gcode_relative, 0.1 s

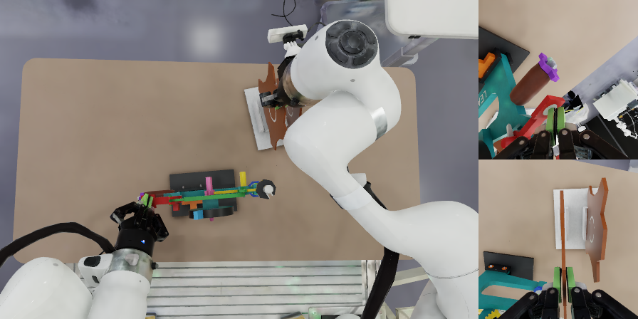R 668 -132 265, 2 9 -100, 23 -97 -8, 5. L 444 176 215, 65 0 -76, 46 80 39, 0. Camera 476 10 1020, 8 -6 -99, 0 -100 6

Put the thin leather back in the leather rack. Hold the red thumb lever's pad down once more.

T1 G91 G1 X1.2 Y4.0 Z-2.7 A-0.6 B-0.9 C-0.2 S0.0
